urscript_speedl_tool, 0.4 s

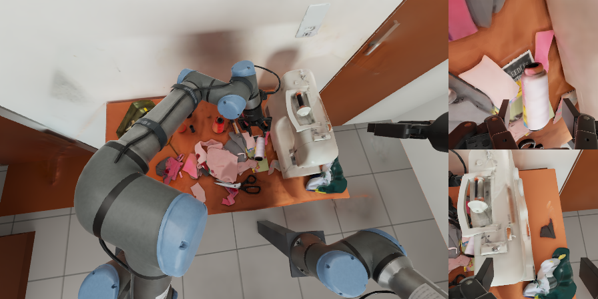R 405 385 174, -3 89 46, 100 1 4, 88. L 166 729 287, 32 87 -38, 89 -41 -19, 58. Camera 806, 2 96 28, 100 -2 0

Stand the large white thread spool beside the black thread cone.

speedl(in_tool([0.000, 0.000, 0.000, 0.00, 0.00, 0.00]), a=5) # right
rq_move(0) # right
speedl(in_tool([0.003, 0.001, 0.028, 0.02, 0.03, -0.04]), a=5) # left
rq_move(103) # left
